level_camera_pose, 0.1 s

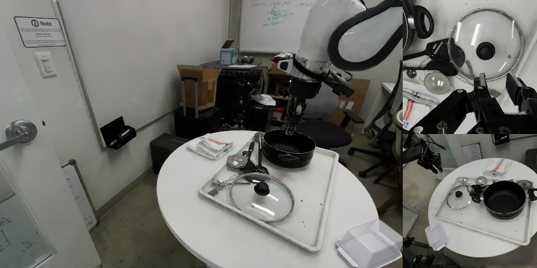R 276 274 554, -4 99 10, -35 7 -93, 30. Camera 593, 0 46 89, 100 1 0
R569568388496599510465507407030

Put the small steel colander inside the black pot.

R559584404491598518479516404030
